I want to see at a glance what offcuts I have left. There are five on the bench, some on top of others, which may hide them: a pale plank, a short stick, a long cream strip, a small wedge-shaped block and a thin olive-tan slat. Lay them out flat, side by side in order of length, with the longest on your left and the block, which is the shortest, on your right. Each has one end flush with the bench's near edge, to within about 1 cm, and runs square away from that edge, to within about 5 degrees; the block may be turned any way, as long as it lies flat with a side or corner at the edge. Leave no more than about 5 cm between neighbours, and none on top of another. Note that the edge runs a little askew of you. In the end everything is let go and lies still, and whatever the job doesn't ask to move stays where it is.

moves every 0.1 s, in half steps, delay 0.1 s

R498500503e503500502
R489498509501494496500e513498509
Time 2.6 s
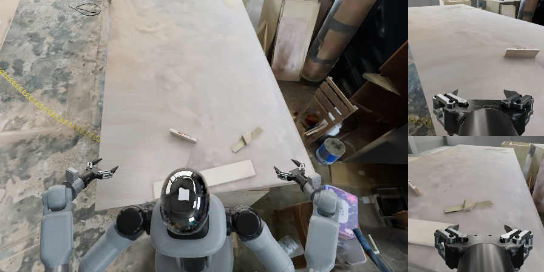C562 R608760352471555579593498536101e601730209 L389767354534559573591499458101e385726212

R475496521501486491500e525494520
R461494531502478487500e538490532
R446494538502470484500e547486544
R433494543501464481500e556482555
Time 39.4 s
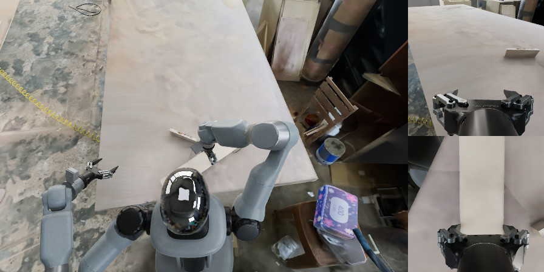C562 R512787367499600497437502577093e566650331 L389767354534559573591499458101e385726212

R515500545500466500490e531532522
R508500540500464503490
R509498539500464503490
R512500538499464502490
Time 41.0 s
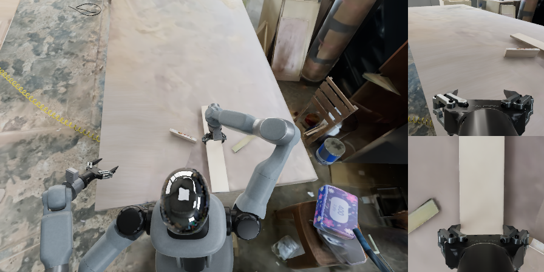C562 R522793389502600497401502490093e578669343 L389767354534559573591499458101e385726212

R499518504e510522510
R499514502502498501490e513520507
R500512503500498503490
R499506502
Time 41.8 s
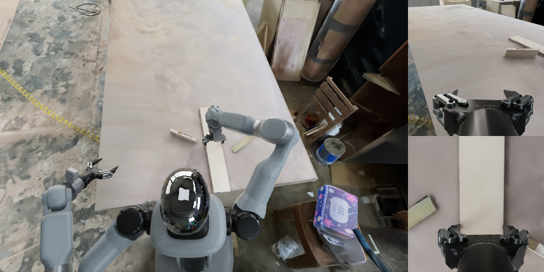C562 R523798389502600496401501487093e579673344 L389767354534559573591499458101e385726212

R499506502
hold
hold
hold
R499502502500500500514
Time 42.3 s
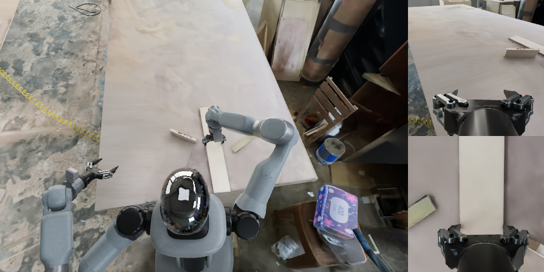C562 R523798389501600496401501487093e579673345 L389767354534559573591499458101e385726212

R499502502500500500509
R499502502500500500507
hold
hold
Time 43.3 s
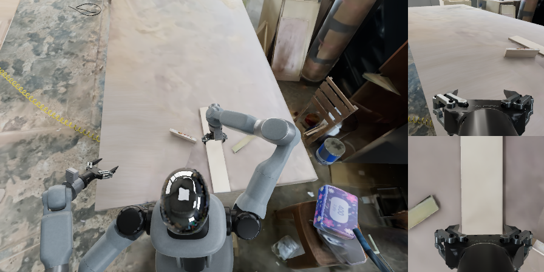C562 R524792390501600497400500491092e581670342 L389767354534559573591499458101e385726212

R567478513501534498473
R571488514501534498491
R574494516501536498500e545512478
R574496516501536498500e546516481
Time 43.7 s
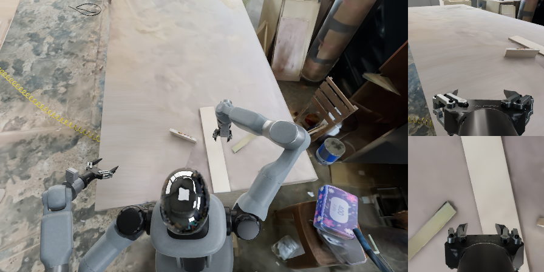C562 R538789393501600497401502516064e587668337 L389767354534559573591499458101e385726212

R567498513500536500500
R570500513498536499500
R572496517501538498500
R573496518501538498500
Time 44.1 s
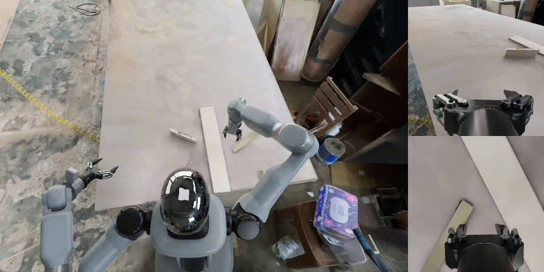C562 R551789396501600497409502542064e595671333 L389767354534559573591499458101e385726212

R573496515501536498500e533516482
R572496517501536498500e533518482
R539498508499522502500
R535502506500518500500
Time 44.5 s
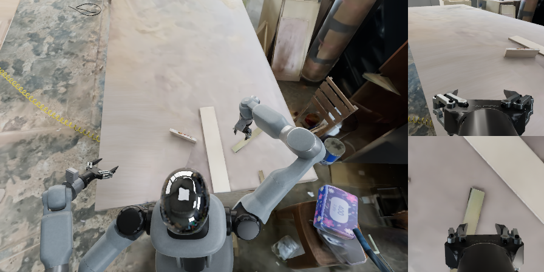C562 R563788399500600497421502561064e600673330 L389767354534559573591499458101e385726212

R541504505498520499500
R545504505498522499500
R527502504500514500500
R522504501500510500500
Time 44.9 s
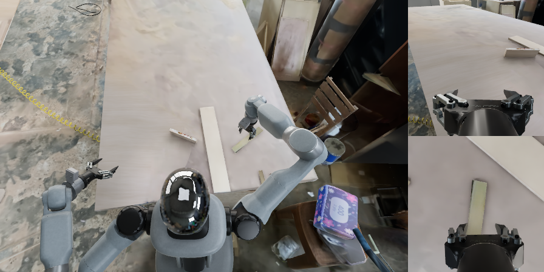C562 R569788401500600497429502570064e601674329 L389767354534559573591499458101e385726212

R522506501498510499500
R523506502498510499500
R519506501500508500500
R516504499500508500500
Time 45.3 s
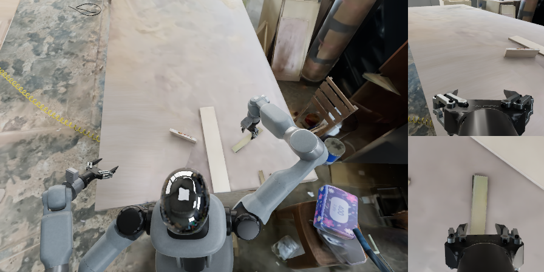C562 R573789402501600497433502574064e602674329 L389767354534559573591499458101e385726212

R511504498
R508506499
R508508499497504500500
R508510499497506500500
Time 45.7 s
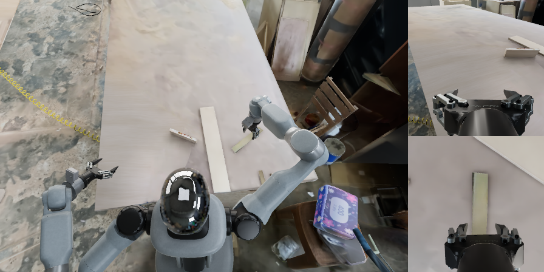C562 R574790402500600497435502576064e603675328 L389767354534559573591499458101e385726212

R508508499
R507506497
R504504498
hold
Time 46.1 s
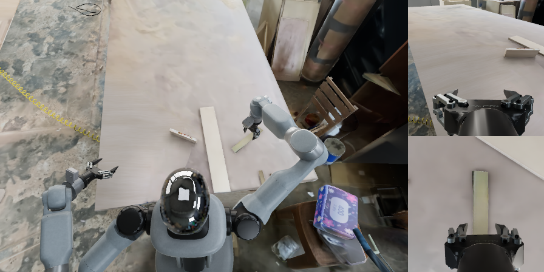C562 R575791402500600496437503577064e603676329 L389767354534559573591499458101e385726212

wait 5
R500508497
R500514497
R501518496
R501518496501502498500
R501514496
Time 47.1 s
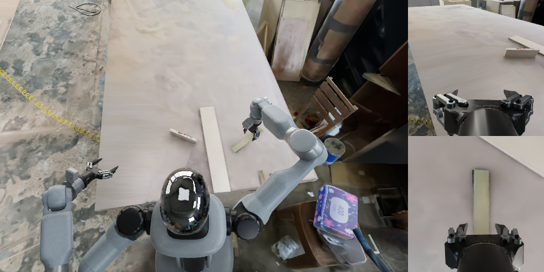C562 R576794402501600497437503578064e603677330 L389767354534559573591499458101e385726212

R501512496
R501512498
R501512498
R501506498
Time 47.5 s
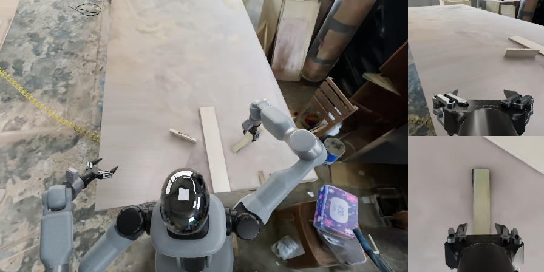C562 R575796401501600497437503578064e603677330 L389767354534559573591499458101e385726212

R500504500500500500486
R500506500500500500486
R500504500500500500460
R500502500500500500467
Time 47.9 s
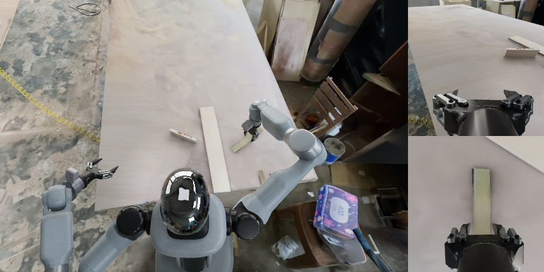C562 R575797401500600497437503578042e603678330 L389767354534559573591499458101e385726212

R502500501500500500479
R502500501500500500482
R500500500500500500482
R500500500500500500482
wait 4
R498478496500498500490
R497456493500496500490
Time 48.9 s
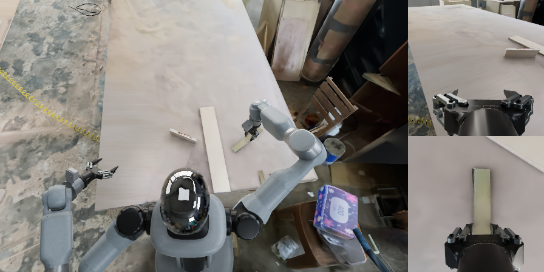C562 R576797401501600496437503578039e603677329 L389767354534559573591499458101e385726212

R485448480502484501490
R474456464502474501490
R467472447500468500490
R465484443500466500490
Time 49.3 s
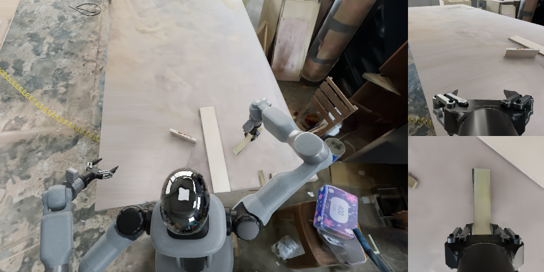C562 R572788394501600497426503567039e606673324 L389767354534559573591499458101e385726212

R464492440500464503490
R465496438500464503490
R467496437499464502490
R464496437499464502490
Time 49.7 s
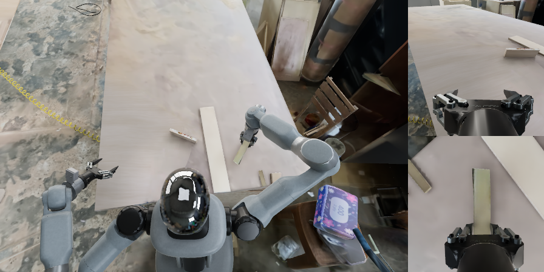C562 R566788382501600497411502546039e610672317 L389767354534559573591499458101e385726212

R464496440499464502490e523510472
R465496438499464502490e524512473
R464496440502464501490
R464494440502464501490
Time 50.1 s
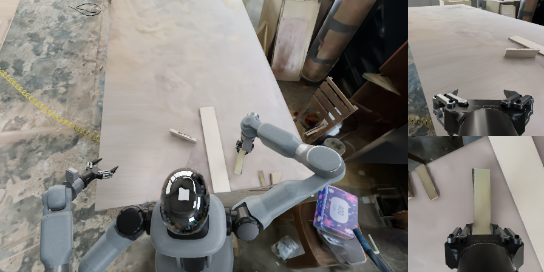C562 R561788369502600497402502522039e614674312 L389767354534559573591499458101e385726212

R463496439499464502490
R465500443499466502490
R477500464500478503490
R483506473502482501490
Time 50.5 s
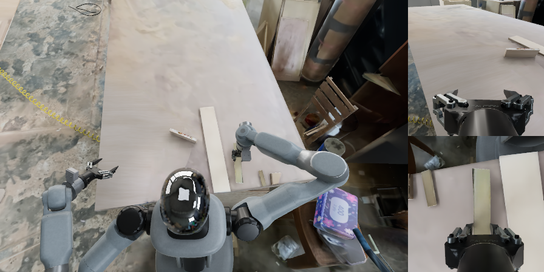C562 R555788358501600496400501500039e616675309 L389767354534559573591499458101e385726212

R483512476500482500490
R480516469499484502490
R490510480500490500490
R494512488
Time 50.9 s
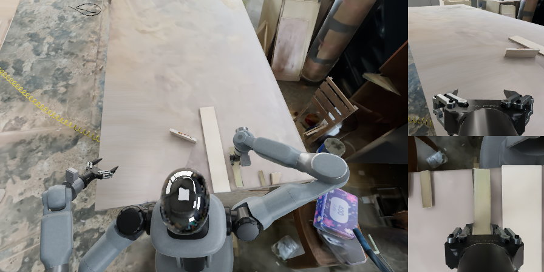C562 R553790354502600497400501490039e617676309 L389767354534559573591499458101e385726212

R495514497500496500490
R495516494
R495512497
R495510497
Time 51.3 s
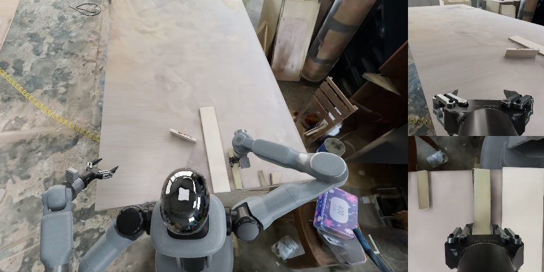C562 R552793354502600497401501489039e617677310 L389767354534559573591499458101e385726212

R497510498
R498510499
R498510499e493490507
R498508499e491488506
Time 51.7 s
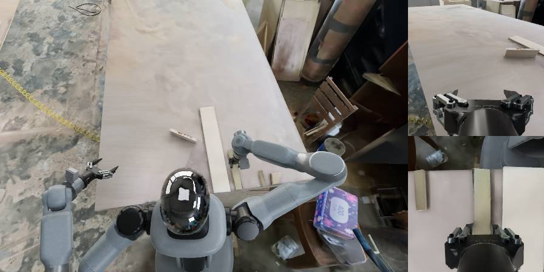C562 R552796353501600497401501488039e616678311 L389767354534559573591499458101e385726212

hold
hold
hold
hold
R502500501500498500514 L521502512498510503460
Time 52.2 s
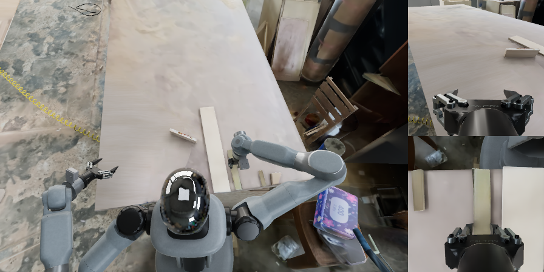C562 R552796353501600497401501488039e616677312 L389767354534559573591499458101e383724213

R502500501500498500513 L543504523493520507460
R508476503500502500511 L555506530490526510461e439444557
R512452504500506500500 L557506531490528510480e439438565
R532446513503514500500 L558508532492530511492
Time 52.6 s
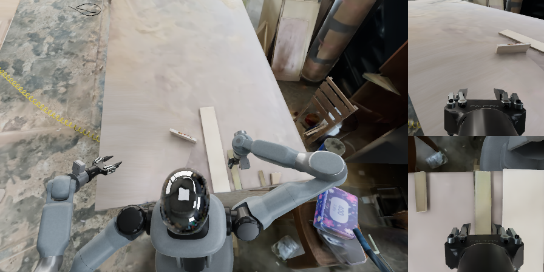C562 R553792353501600496401501490050e617676308 L399768359542565563583501444055e374719223

R550454516503520500500 L557506533492528511500
R560466519503524500500 L556506532492526511500
R562472520503526500500 L557504533493528513500e456470586
R565478519502526501500 L556506532495528514500e459472591
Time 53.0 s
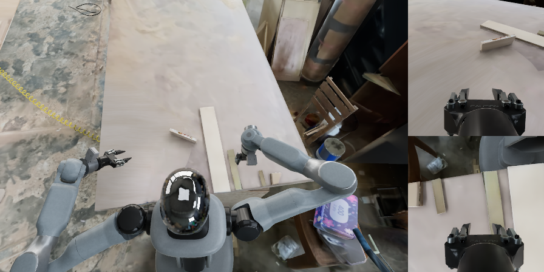C562 R564785355502600497400502506050e621677298 L411769365548572550569504428053e364714240

R566480520503526502500 L557504533495528514500
R568482519502528501500 L557504533496528512500
R566482518502528501500e508502464 L557504533496528512500
R566482520503528500500e504496466 L556506532495528514500
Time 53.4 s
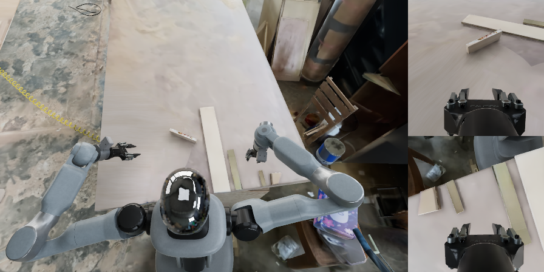C562 R578782359501600497403501526050e625680290 L423771372550579537552507415053e358712260

R569482520503528500500 L556504535498528513500
R569482520502528501500 L556504535499528512500
R568482519502528501500 L556506535498526513500
R569482520503528500500e493476483 L556504535500526514500
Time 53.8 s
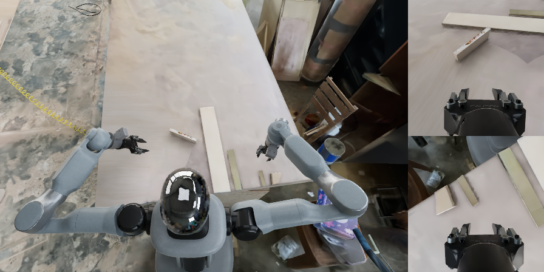C562 R592778362500600497410502544050e626680284 L435773379548584525533510406053e356714281

R568482519503528500500e488464486 L558502536502528514500
R567480516501526498500 L558502536503528512500
R558484515502524501500 L558504536502528511500
R533490512503514500500 L554508534501526513500e531474594
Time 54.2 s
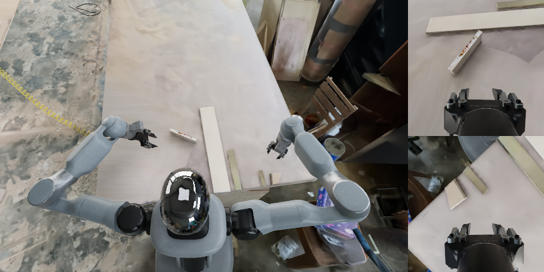C562 R604776365500600498420501560050e624676282 L447773386544588517511514402053e360714302

R511496508e486472502 L554506534502526514500e536466590
R499498502e484468506 L554508534504528515500
R503496500 L556510532503528512500
L556506535506528512500
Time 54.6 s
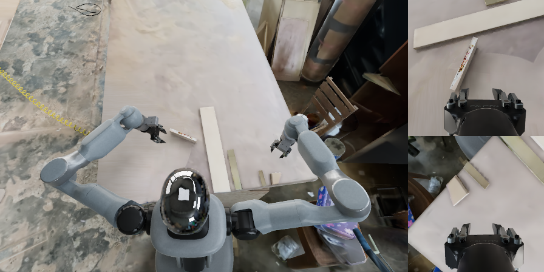C562 R606775365501600499422501562050e623673282 L459775392538592511489516402053e368709320

L552506534506526512500e552464569
L532504520503514507500e534464542
L523506519503512507500
Re492486504 L527510521504514508500
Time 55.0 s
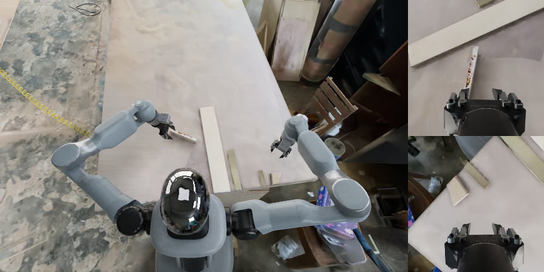C562 R606775366500600499422501562050e623673282 L467776398533594509475518405053e376704331

Re492484504 L533506519504516508500
L516504512502508504500e522476518
L512504511502506504500e518474513
L510506510502508504500
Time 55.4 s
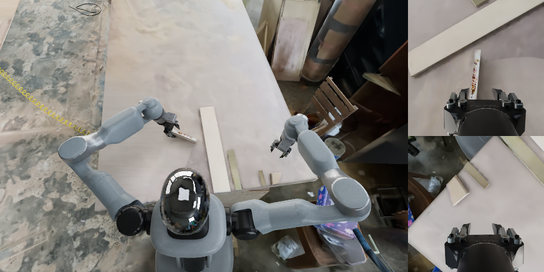C562 R606775366500600499422501562050e622672283 L472777400530595509467519408053e381701336

L514508508502508504500
L509506509500506503500
L510506507
L504504505502502501500e509482504
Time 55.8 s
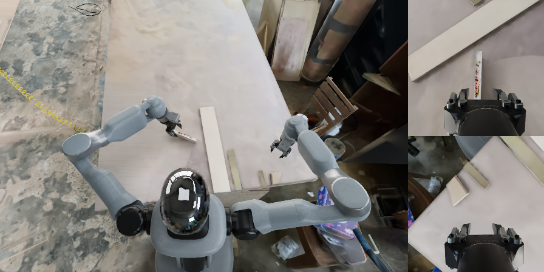C562 R606775366500600499422501562050e622672283 L475777402529595508462520410053e384699339

L503508502e506480502
L503506502502504501500
L506510502
L505508503
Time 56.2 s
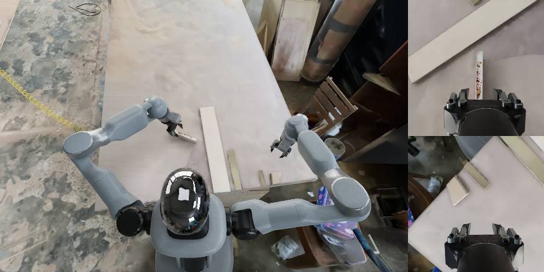C562 R605775366500600499422501562050e622671283 L475779402529595509460520410053e385697340

L502506501
L499504502
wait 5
L506512499
L510524500500502503500
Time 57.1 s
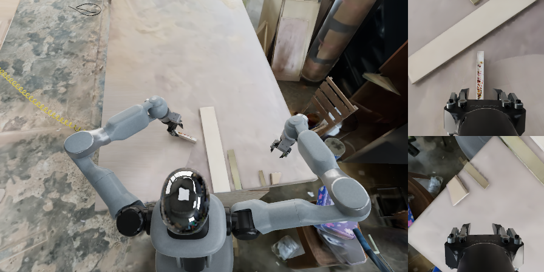C562 R605775366500600499422501562050e622671283 L476780403529595509460521411053e386698340

L507520497
L504514501500500500493
L505516503501498498493
L504518501500500500495
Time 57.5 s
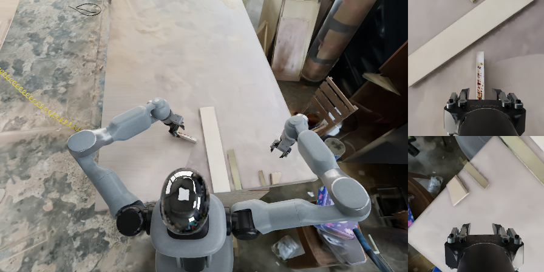C562 R605775366500600499422501562050e622671283 L478784403529595509459521411048e387699342

L503512500
L503508500500500500492
L502508501500498500492
L502510501500500500494e505492503
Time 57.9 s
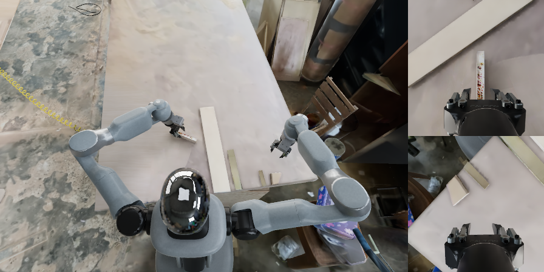C562 R605775366500600499422501562050e622671283 L478786403529595509459521411040e388700342

L502510501e508490503
L500504500
L502502501500498500492
L502502501500500500492
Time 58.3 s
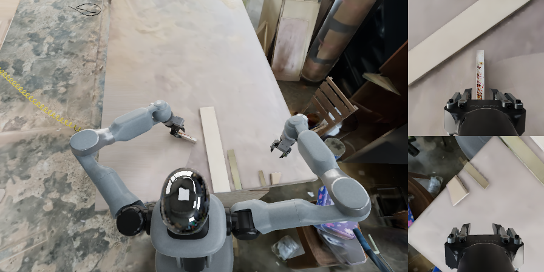C562 R605775366500600499422501562050e622671283 L478788403528595509459521411036e388699343

L503502500500500500464
L500500500500500500468
L500500500500500500480
L500500500500500500483
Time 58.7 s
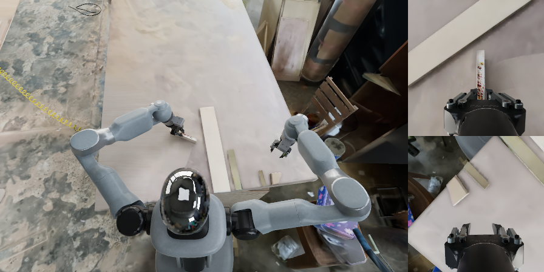C562 R605775366500600499422501562050e622671283 L479788403529595509459521411018e388699343

L500500500500500500483
L500500500500500500483
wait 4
L505478496
L509454494501502498490
L530450485507508497490
L550460474512514494490
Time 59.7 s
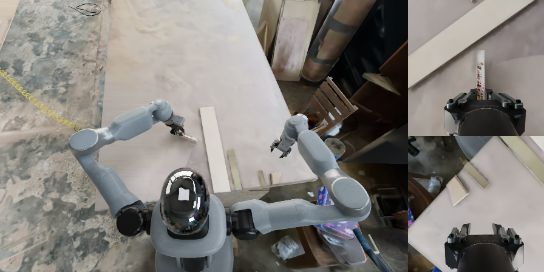C562 R605775366500600499422501562050e622671283 L481782402529595510458522412018e388697342

L558478463512518494490
L561484463512520494490
L563488464511520491490
L564492462511520491490
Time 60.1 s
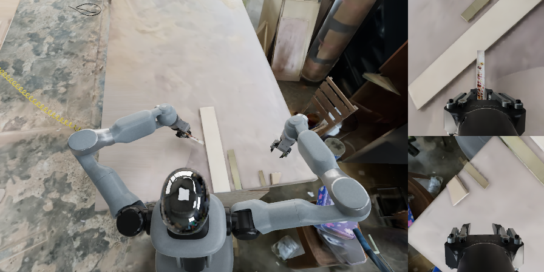C562 R605775366500600499422501562050e622671283 L493779395536592514448532421018e389696343

L561498460511520491490e508496506
L563498459511520491490
L559500459510518493490
L561498460511520491490
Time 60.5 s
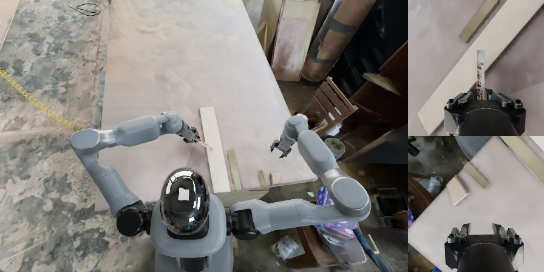C562 R605775366500600499422501562050e622671283 L505780388543589516440541431018e391697344

L561496460510520490490
L562496461510520490490
L562496461511520488490
L561496460508520489490
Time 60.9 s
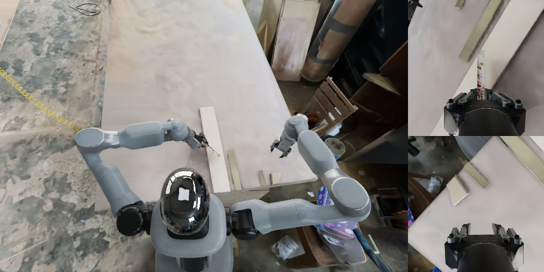C562 R605775366500600499422501562050e622671283 L518780381552584516435551444018e394699347

L561496460508518489490
L564494462509518487490
L561496460507520487490
L561496463507520487490
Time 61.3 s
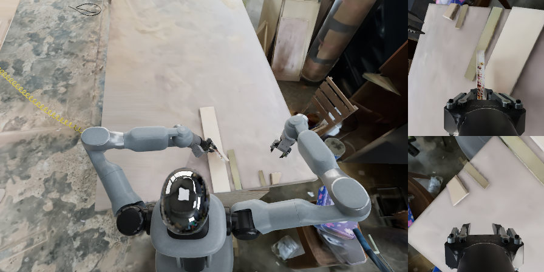C562 R605775366500600499422501562050e622671283 L530780373561578513433559456018e398702350

L560496464508518489490
L561496463507518487490
L562496461507518487490
L561496463507518487490
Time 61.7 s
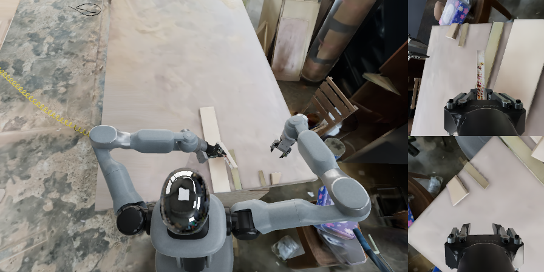C562 R605775366500600499422501562050e622671283 L543780365569572508433567468018e404705354

L560494464506518485490
L559496466505518486490
L559498466505518486490
L560498467505518486490
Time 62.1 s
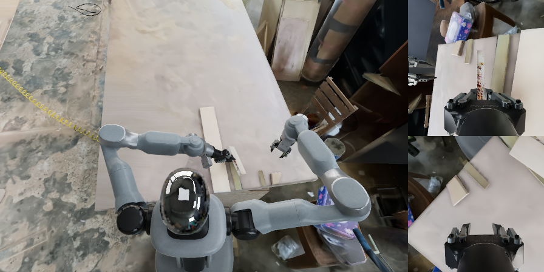C562 R605775366500600499422501562050e622671283 L555779357576564501437575480018e410709357

L558502467502518487490
L555504468502516487490
L532506483503508492490
L528510485502508494490
